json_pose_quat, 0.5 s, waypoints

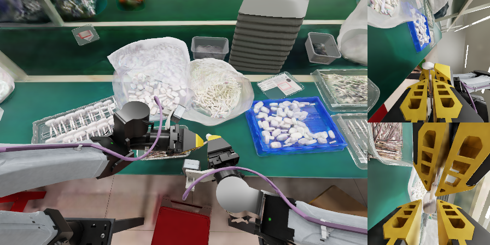R 230 -75 127, 94 25 -23, 21 11 97, 22. L 226 -37 133, 4 -97 -25, -17 -25 95, 5. Camera 61 -5 546, 48 2 -88, 1 -100 -2
{"right": {"position": [0.230, -0.075, 0.127], "rotation": [0.390, 0.460, 0.635, 0.483], "gripper": 0.022}, "left": {"position": [0.226, -0.037, 0.133], "rotation": [0.609, 0.788, -0.053, 0.068], "gripper": 0.005}}

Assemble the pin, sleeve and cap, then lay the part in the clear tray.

{"right": {"position": [0.233, -0.073, 0.132], "rotation": [0.393, 0.461, 0.631, 0.485], "gripper": 0.035}, "left": {"position": [0.231, -0.037, 0.138], "rotation": [0.613, 0.784, -0.050, 0.084], "gripper": 0.000}}
